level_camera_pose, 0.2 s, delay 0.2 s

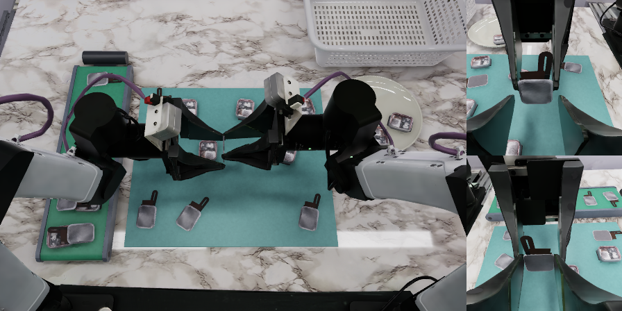R -1 552 261, -100 1 -1, -1 2 100, 34. L -20 576 260, 100 0 1, 1 -1 -100, 51. Camera 704, 1 92 40, 100 -1 0
R500638315400501499499502600034 L495644315600500501501499400051

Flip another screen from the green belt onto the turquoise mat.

R504638315400502500500503600025 L491644315600501501501498400052
